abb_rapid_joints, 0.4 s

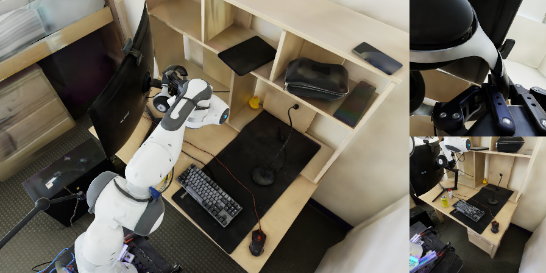R joints -21 23 37 -90 78 113 -36, 664 349 535, 6 99 -9, -28 11 95, 19. Camera 137 -360 1368, 41 38 -83, 68 -73 0
MoveAbsJ [-20.5,22.5,37.0,-90.5,78.0,113.0,-35.6], vmax, fine, tool0;
g_MoveTo 19.0;

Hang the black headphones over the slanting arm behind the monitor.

MoveAbsJ [-13.9,40.9,40.4,-74.1,80.2,107.4,-48.3], vmax, fine, tool0;
g_MoveTo 0.2;
